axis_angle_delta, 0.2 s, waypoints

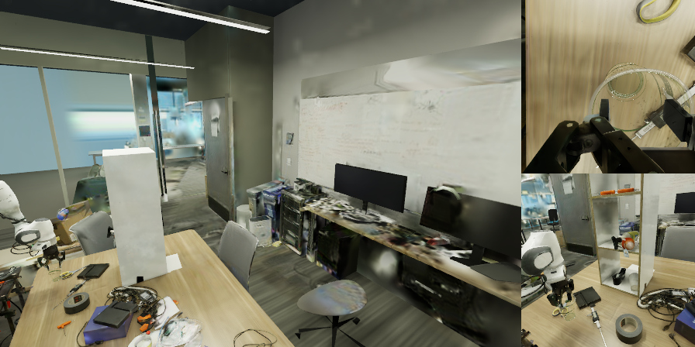R 404 123 162, 1 -2 -100, 98 19 1, 52. Camera 850 -1805 1152, 50 83 -24, 86 -51 0

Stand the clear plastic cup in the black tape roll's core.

position: 4.6 -9.7 0.4; rotation: 0.89 0.45 -0.03 0.7; gripper: 5.2
